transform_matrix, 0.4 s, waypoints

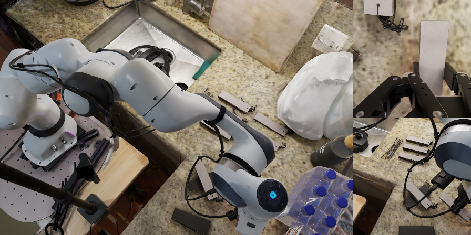R 741 145 200, 1 4 -100, 48 88 3, 34. Camera 627 -63 1157, -24 33 -91, 81 59 0
matrix: -0.877 0.481 0.007 0.741 0.481 0.876 0.035 0.145 0.011 0.034 -0.999 0.200; gripper: 0.034

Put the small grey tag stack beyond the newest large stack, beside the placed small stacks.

matrix: -0.877 0.480 -0.003 0.740 0.480 0.877 0.004 0.139 0.005 0.002 -1.000 0.213; gripper: 0.000
